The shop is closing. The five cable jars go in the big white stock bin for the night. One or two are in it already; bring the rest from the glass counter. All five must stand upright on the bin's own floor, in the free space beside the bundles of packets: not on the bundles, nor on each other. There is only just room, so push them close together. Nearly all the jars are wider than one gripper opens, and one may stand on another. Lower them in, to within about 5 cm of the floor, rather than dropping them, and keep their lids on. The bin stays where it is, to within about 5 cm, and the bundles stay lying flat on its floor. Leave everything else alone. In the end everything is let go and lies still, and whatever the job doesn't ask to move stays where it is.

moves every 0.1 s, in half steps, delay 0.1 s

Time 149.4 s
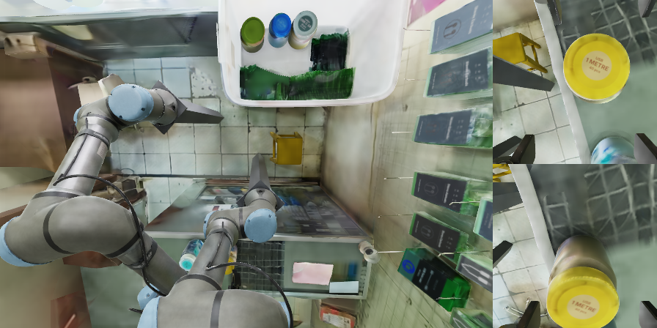C602 R467704071478597506477501403087 L439698083526597501475508404087

L515528480
L506508496
hold
hold
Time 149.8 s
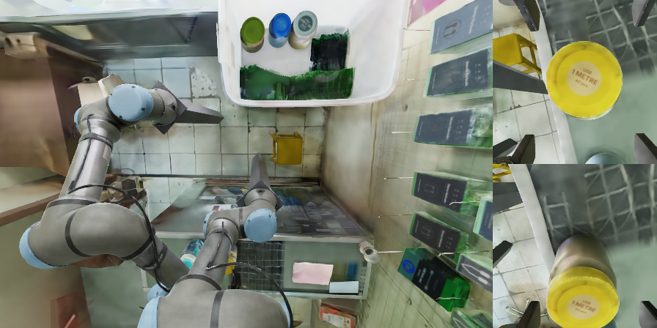C602 R467704071478597506477501403087 L442704078527596501477507403087

hold
R506508501 L504510500
R513518501 L505520498
R520524500 L508526497
R520524500 L508524497
R513528501 L505528498
R504530502 L503530499
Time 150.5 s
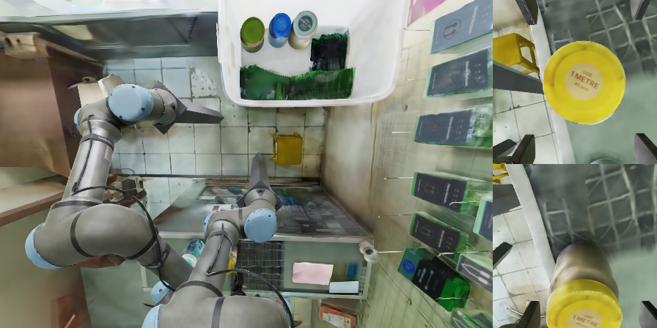C602 R470707071478597506477501403087 L444708078527596501477508403087

R499530502 L500532500
R500526500 L499528502
R502524501 L499526502
R502522501 L499522502
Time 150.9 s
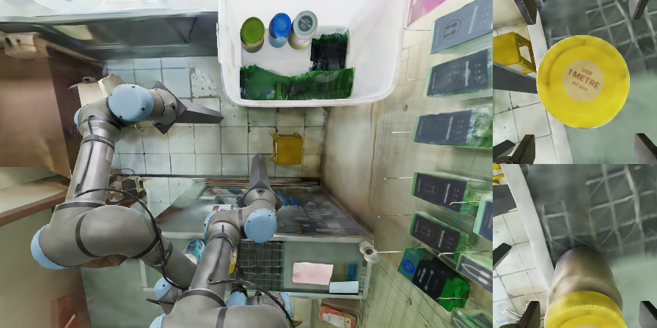C602 R470712071478597506477501403087 L444713078527596501477507403087

R501520503 L500520500
R499518502 L500520500
R499516502 L500516500
R500514500500500500486 L499516502500500500485
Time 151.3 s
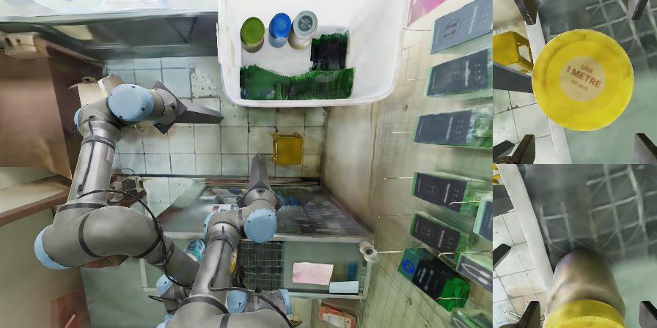C602 R470716071478597506477501403087 L444716078527596501477507403087

R502514501500500500486 L499514502500500500485
R502512501500500500486 L499514502500500500485
R501512503 L500512500
R499510502 L500512500
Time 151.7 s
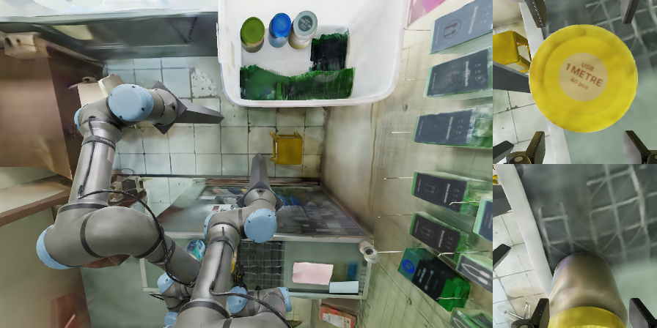C602 R470718071478597506477501403073 L444718078527596501477507403072

R500510500 L500512500
R500508500 L500508500
R499506502500500500482 L502508501502500501482
R499506502500500500482 L502508501502500501482
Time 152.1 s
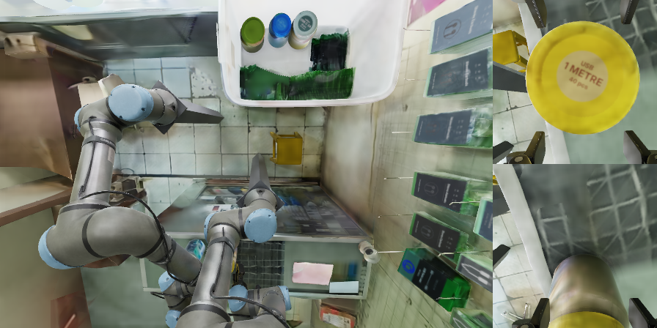C602 R470720071478597506477501403072 L444720078527596501477507403072

R499504502500500500483 L502506501500500500482
R497502501 L503500499
R497500503 L504500500
R495500502 L505496498
